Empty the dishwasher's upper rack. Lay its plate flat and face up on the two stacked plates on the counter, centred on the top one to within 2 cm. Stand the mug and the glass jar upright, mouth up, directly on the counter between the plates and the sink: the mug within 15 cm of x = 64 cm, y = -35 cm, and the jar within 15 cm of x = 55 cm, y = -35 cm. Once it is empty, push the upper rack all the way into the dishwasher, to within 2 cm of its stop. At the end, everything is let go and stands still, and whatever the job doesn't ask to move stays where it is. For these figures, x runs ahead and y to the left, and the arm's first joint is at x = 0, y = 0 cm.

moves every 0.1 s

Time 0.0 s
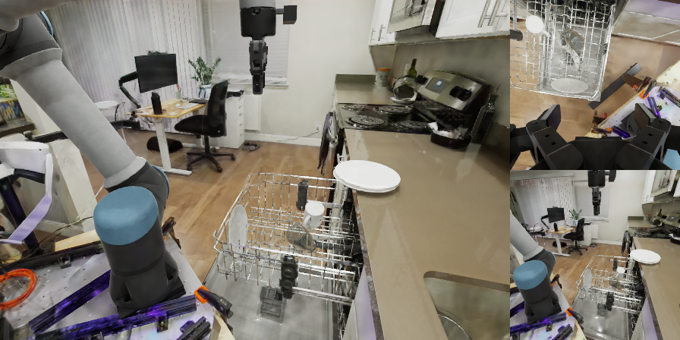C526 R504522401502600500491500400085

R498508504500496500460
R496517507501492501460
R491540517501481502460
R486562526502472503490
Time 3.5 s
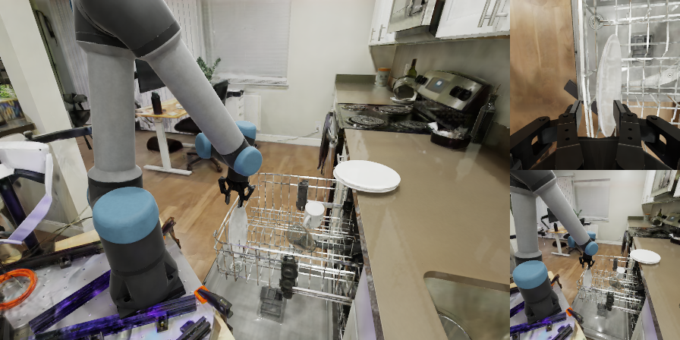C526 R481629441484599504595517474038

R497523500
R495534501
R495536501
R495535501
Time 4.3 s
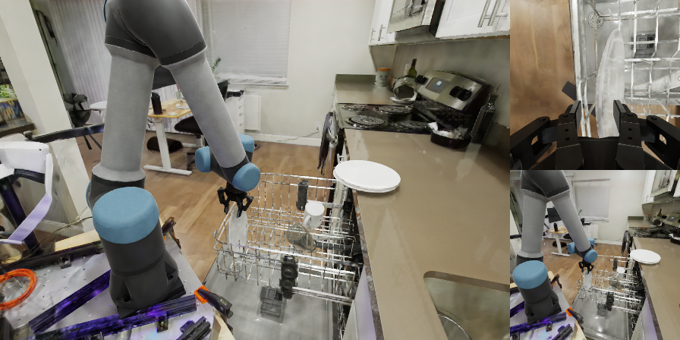C526 R480640441484599504595516474038

R500502500
hold
hold
R500500500500500500462
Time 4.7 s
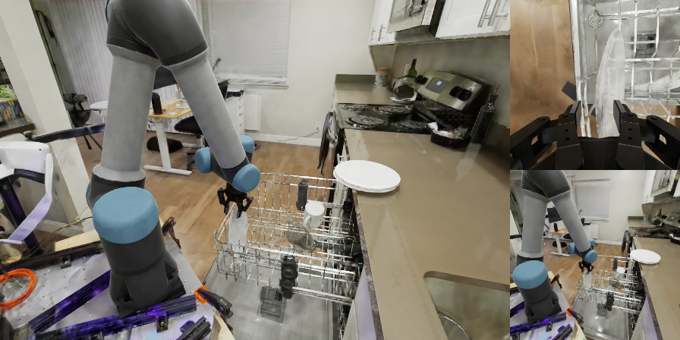C526 R479641441484599504595517474038

R500500500500500500462
R500500500500500500462
hold
R500500500500500500473
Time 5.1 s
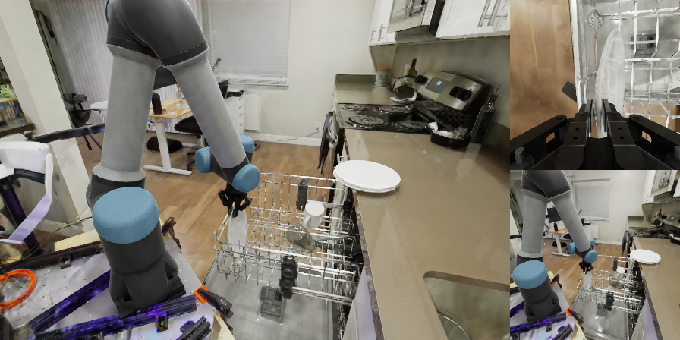C526 R480641441484599504595516474011

R500500500500500500488
R500500500500500500490
R500500500500500500490
R499495500500500500490
R498489500
R496469501
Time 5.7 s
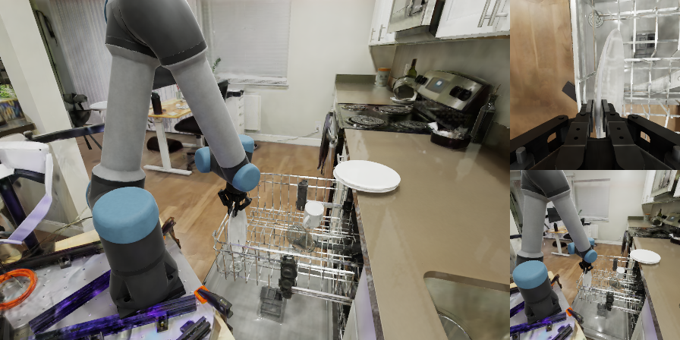C526 R479640441484599504595517473009

R493449501
R493427503
R493410504501500498490
R506400507500498492490
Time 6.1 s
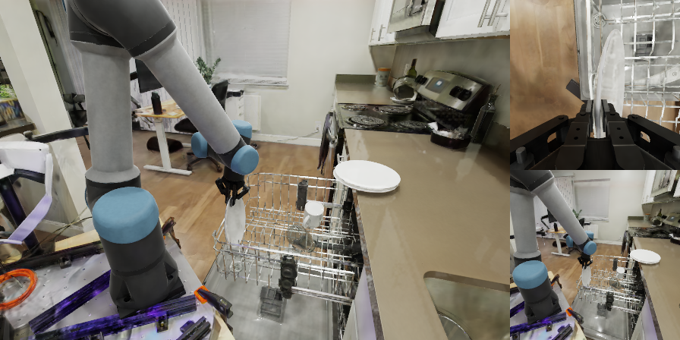C526 R478625441484599504595517473009

R519395510500497487490
R538396512499495479490
R552399513499493473490
R567403510497492464490
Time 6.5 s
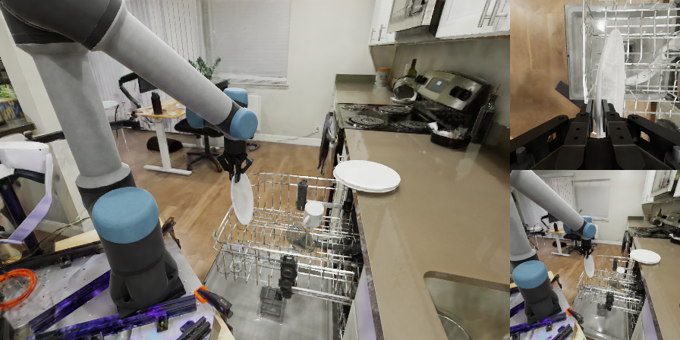C526 R485602444498600503597502477009

R577405507495492457490
R585410502492493449490
R591412498489495442490
R597420494488499441490
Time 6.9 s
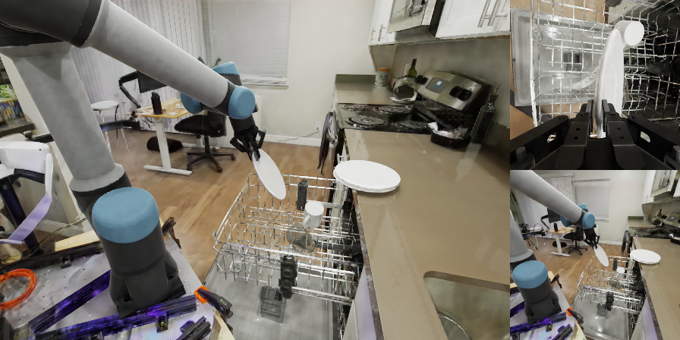C526 R504582445537593498592463485009

R600427492487503441490
R604448491488506450490
R607467490490507459490
R611487490492508468490
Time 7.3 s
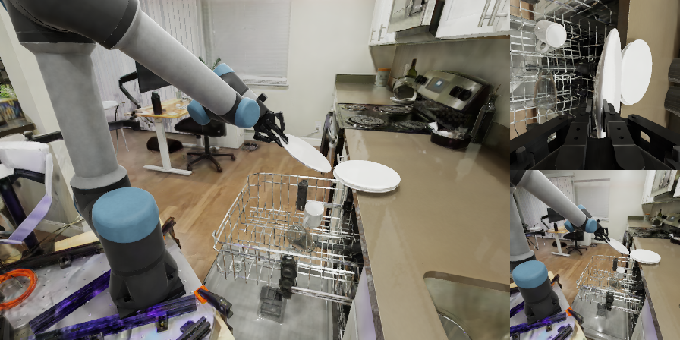C526 R529569443572569489568427488009

R615501489493508474490
R615511488494508478490
R614516488495508480490
R603522487496507484490
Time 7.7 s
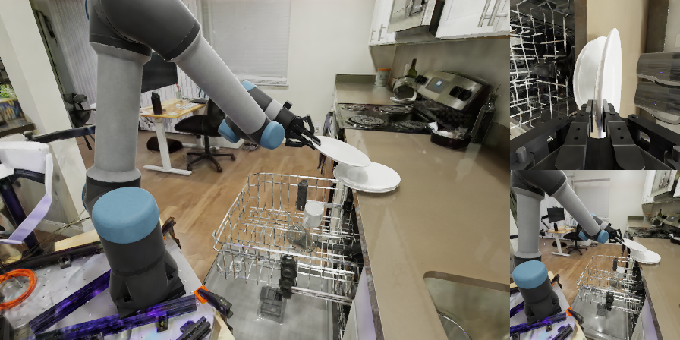C526 R556571442583553481552415488009

R592527486497505488490
R570525487498504492490
R552522488499502495490
R533514492500502497490
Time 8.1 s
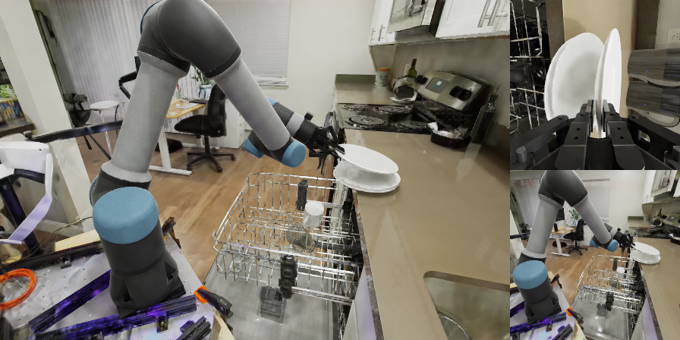C526 R574578439586546477545411489009

R520508495
R512503497
R507500498
R504498499
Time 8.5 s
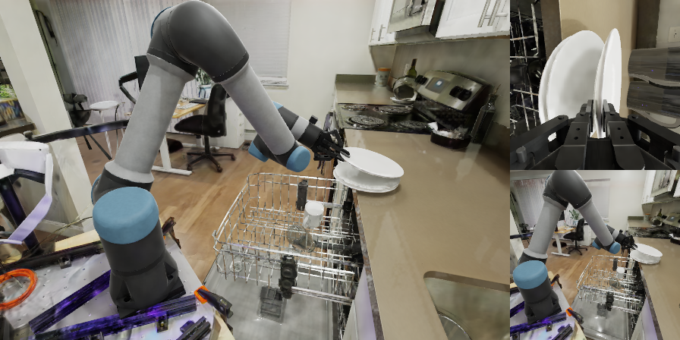C526 R577580438586546476544411488009

R503497499
R503497499
R502497499
R501498499
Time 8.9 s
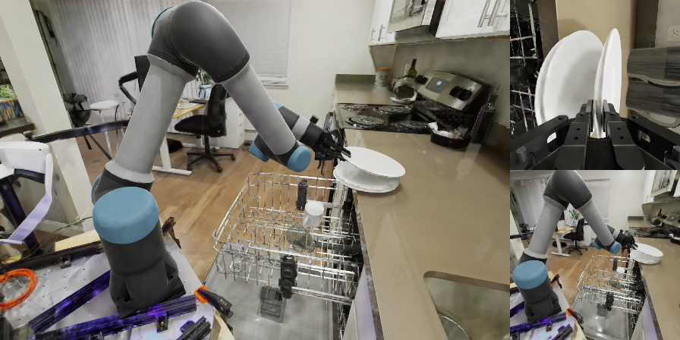C526 R578579438586545476544411488009

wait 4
R499506500499499499490
R499512500
R499519500
R498524500
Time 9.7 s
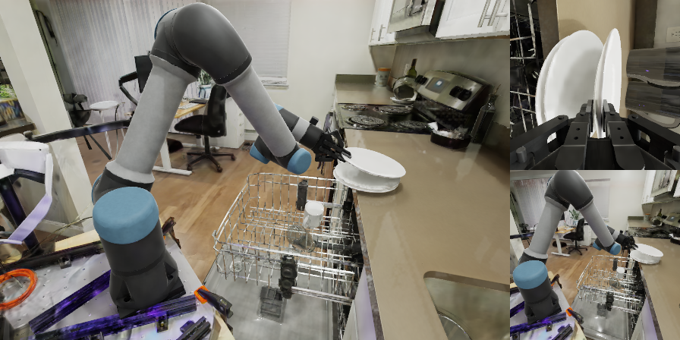C526 R578581438587544477543410488009

R498523500
R498521500
R498515500
R498511500
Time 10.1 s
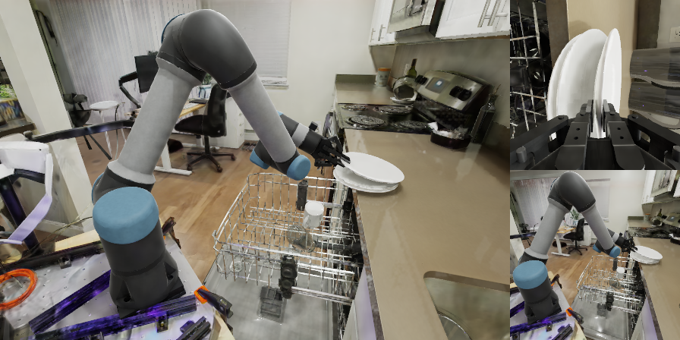C526 R578585438587544477542410489009

R498507500
R498505500
R498504500
R498504500
R498504500
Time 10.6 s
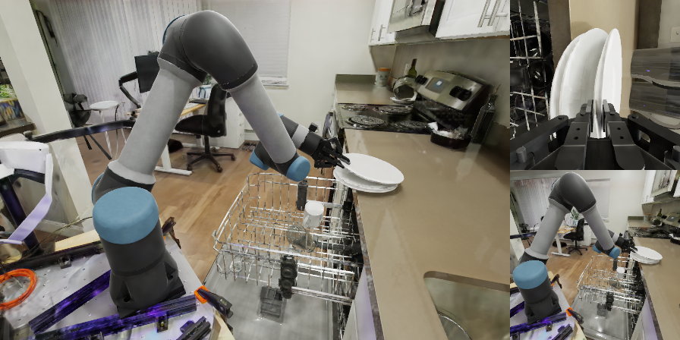C526 R578586438587544477542410489009

R498503500
R499502500
hold
hold
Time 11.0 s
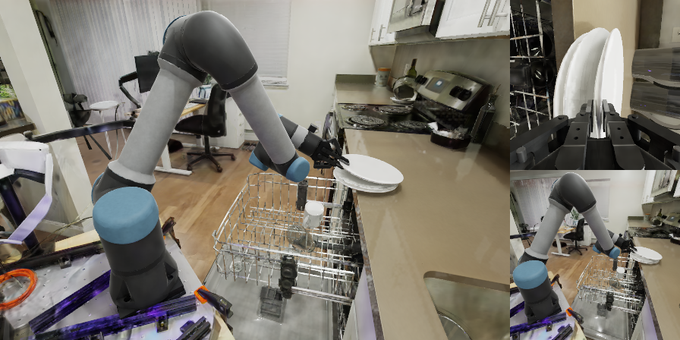C526 R578586438587544477543410489009

hold
R500500501500500500514
R501500501500500500511
R501500501500500500511
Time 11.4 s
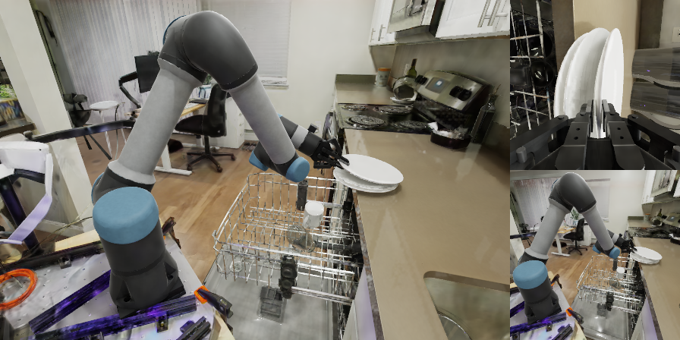C526 R578587438587544477543410489012

R501500500500500500511
R501499500500500500506
hold
hold
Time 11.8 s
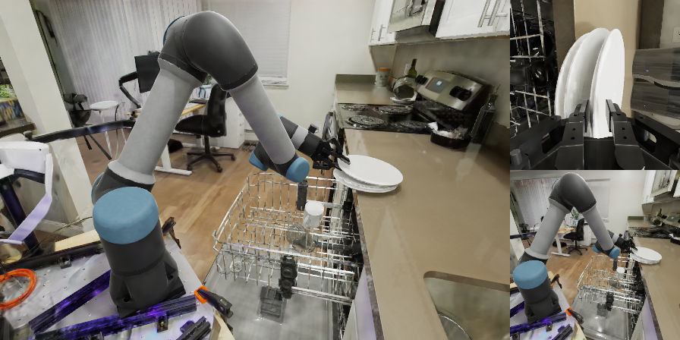C526 R578587438587544477543410489020

hold
R495496502
R490494503
R479488506
R469484508
R467483509
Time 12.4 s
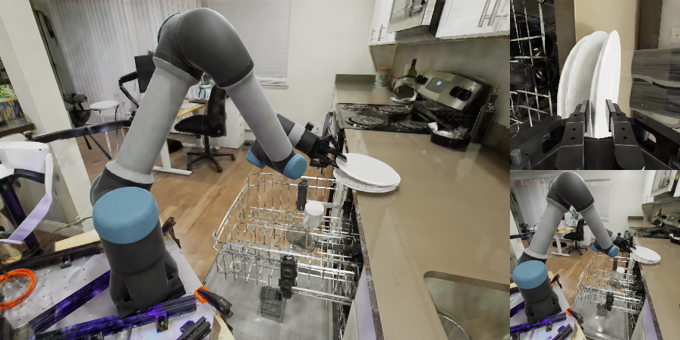C526 R574584439587544477543410489020

R468484508
R476488506
R484492503
R490495501
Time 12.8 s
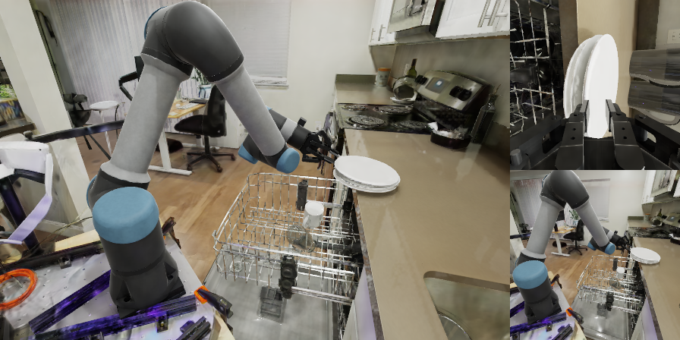C526 R568581441587544477543410489020

R494498500
R496499499
R497500499
hold
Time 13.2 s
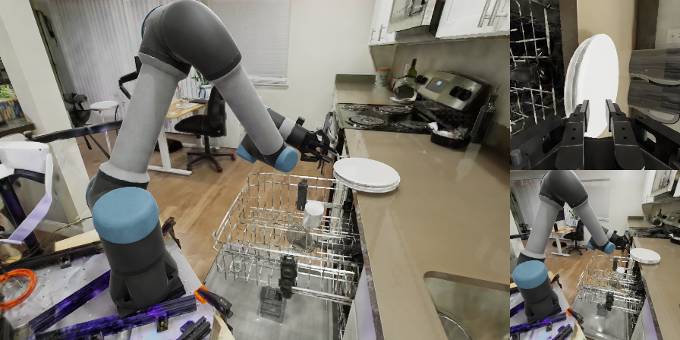C526 R567581441587544477543410489020

hold
hold
hold
hold
R493502503501500500540
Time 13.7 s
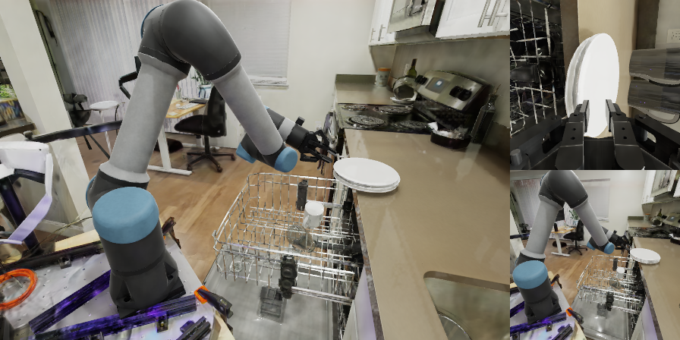C526 R567581441587544477543410489020

R485504507503500501540
R469517517511498506540
R456529527519497511540
R456549536529496517540
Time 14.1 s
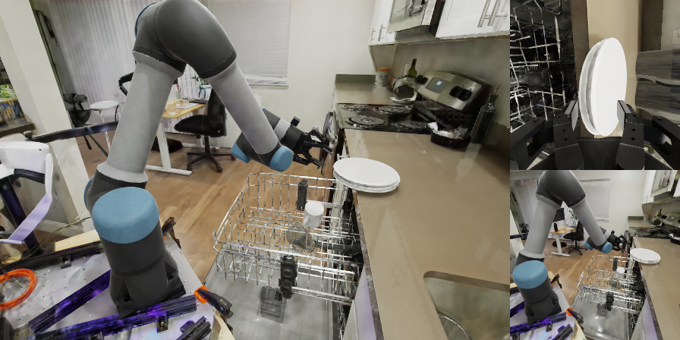C526 R561584444585549481546413483053

R461566542537496523539
R475582546544498528525
R487592547548499532524
R500599547551502537516
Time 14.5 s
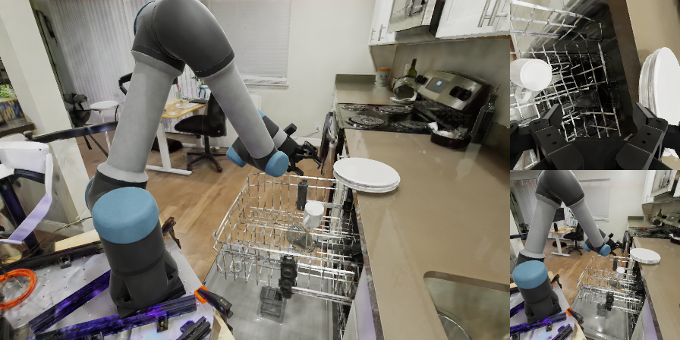C526 R554602455573569504564435458083

R509603546552504540500
R517601543551507542500
R523598540551508544500
R529589531543508539500
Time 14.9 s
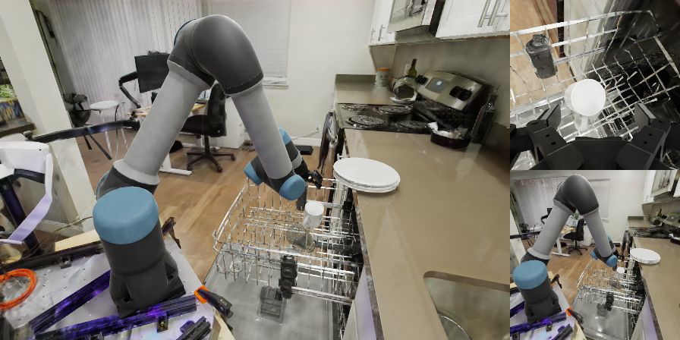C526 R557627466547582534576482437084

R534581523536508533500
R532563513525506523500
R529548505515504514500
R521531501508502508500
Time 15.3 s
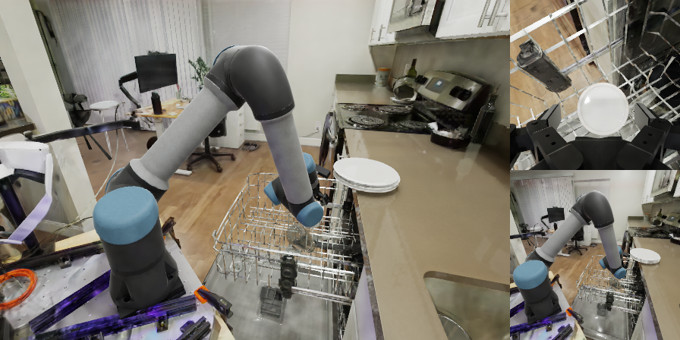C526 R564643470531580551573515433084

R514518500504501504500
R509510499
R505505500
R503503500
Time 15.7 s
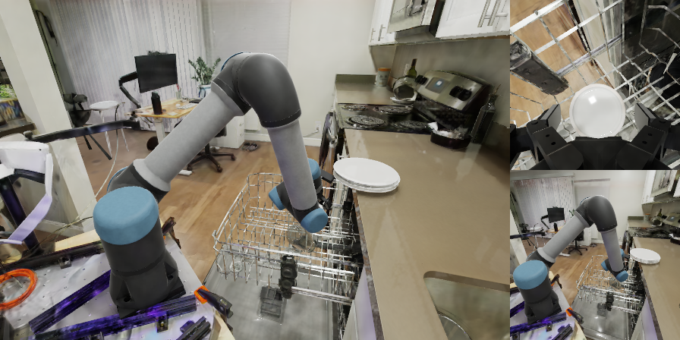C526 R566646470529580553572518433084

R502502500
R502502500
hold
hold
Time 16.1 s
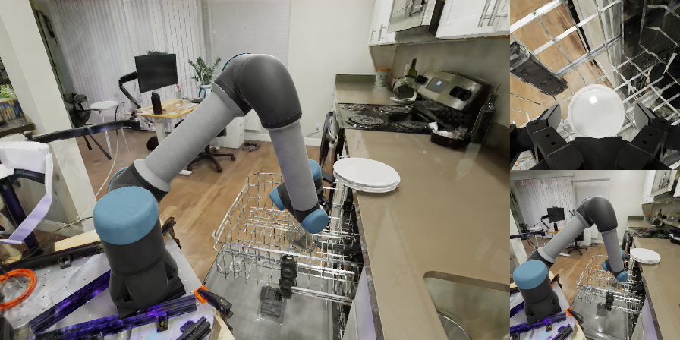C526 R567647470529580553572518433084

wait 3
R502503504
R504506507
R509514515
R513520522
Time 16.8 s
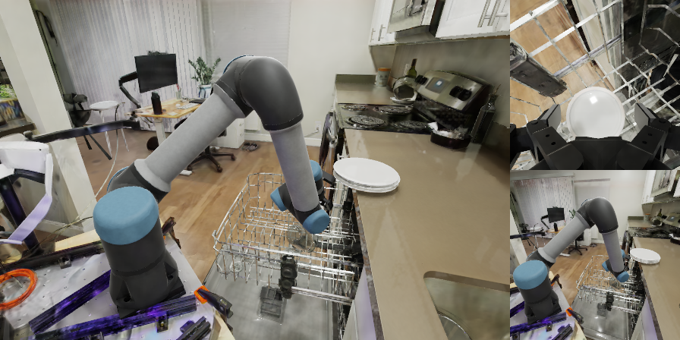C526 R568648471529580553572519433084

R511524522
R508527519
R499527509
R492528501
